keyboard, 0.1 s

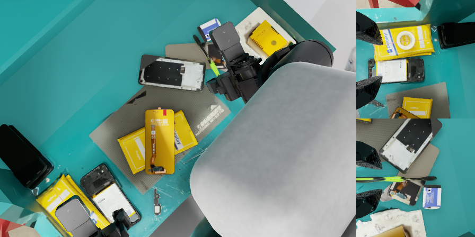R 106 1121 284, -17 94 30, 87 0 50, 38. L -164 1052 -59, -20 94 29, 83 0 56, 59. Camera 1154, 0 99 16, 100 0 0

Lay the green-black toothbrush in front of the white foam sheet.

R> a2 f3 s1 x7
